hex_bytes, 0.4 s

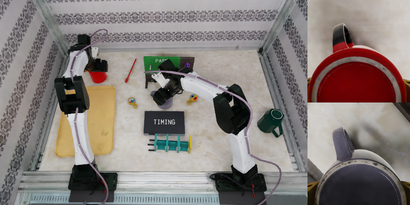R 25 892 577, -27 92 27, 71 0 71, 82. L -335 895 746, -1 92 38, 100 2 -1, 83. Camera 963, -3 86 51, 100 3 0

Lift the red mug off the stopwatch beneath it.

7F180F7FF8018028000008048027FD7F27EF7FD000
